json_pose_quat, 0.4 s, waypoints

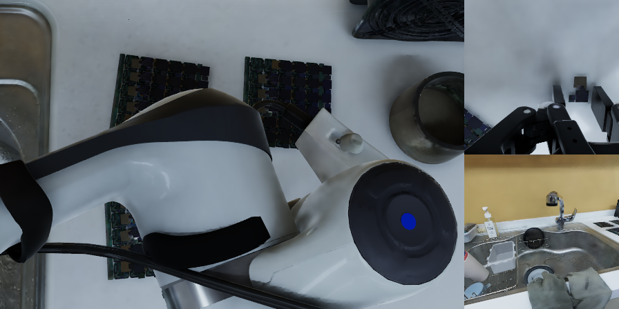R 494 -346 17, 0 0 -100, -67 -74 0, 29. Camera 453 -208 699, 23 -13 -97, -3 -99 12
{"arm": {"position": [0.494, -0.346, 0.017], "rotation": [0.002, -0.934, 0.358, 0.001], "gripper": 0.029}}

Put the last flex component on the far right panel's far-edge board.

{"arm": {"position": [0.493, -0.348, 0.014], "rotation": [-0.002, -0.934, 0.358, 0.002]}}
